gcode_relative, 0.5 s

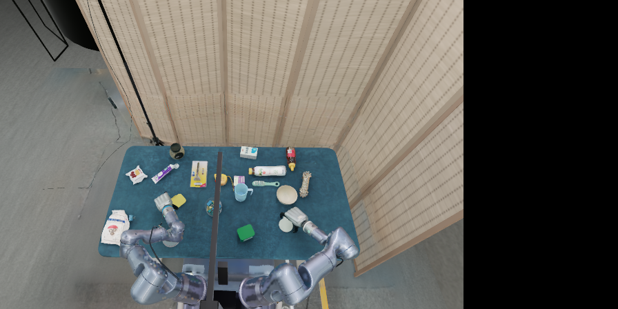R 347 -327 38, -29 38 -88, 78 62 1, 89, tips -33 77 126, -43 153 129, -41 81 83, -52 85 62, -65 76 51. L 446 318 39, 25 -25 -94, 72 69 1, 81, tips -17 77 134, -9 147 145, 11 77 95, 23 85 78, 40 86 69. Camera -98 -38 1365, 56 2 -83, 3 -100 0

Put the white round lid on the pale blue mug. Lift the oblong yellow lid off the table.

T1 G91 G1 X1.3 Y1.0 Z-2.4 A-0.3 B0.2 C0.2 S87.6
T2 G91 G1 X1.6 Y-0.6 Z-2.7 A0.1 B0.3 C0.3 S80.0
